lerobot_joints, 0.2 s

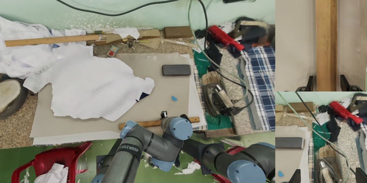R joints -73 -53 -112 -78 81 16, 370 -378 420, 48 -2 -87, -3 -100 0, 88. L joints -124 -93 -138 -38 88 55, 232 -21 17, 0 -3 -100, -100 -1 0, 48. Camera 291 159 748, 20 -6 -98, -9 -100 4
{"right_j1.pos": -73.0, "right_j2.pos": -52.9, "right_j3.pos": -111.6, "right_j4.pos": -77.9, "right_j5.pos": 80.9, "right_j6.pos": 16.1, "right_grip.pos": 100, "left_j1.pos": -123.9, "left_j2.pos": -93.2, "left_j3.pos": -138.1, "left_j4.pos": -37.7, "left_j5.pos": 88.3, "left_j6.pos": 55.5, "left_grip.pos": 55}

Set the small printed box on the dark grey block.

{"right_j1.pos": -73.0, "right_j2.pos": -52.9, "right_j3.pos": -111.6, "right_j4.pos": -77.9, "right_j5.pos": 80.9, "right_j6.pos": 16.1, "right_grip.pos": 100, "left_j1.pos": -123.5, "left_j2.pos": -89.7, "left_j3.pos": -136.4, "left_j4.pos": -42.8, "left_j5.pos": 88.4, "left_j6.pos": 55.6, "left_grip.pos": 54}
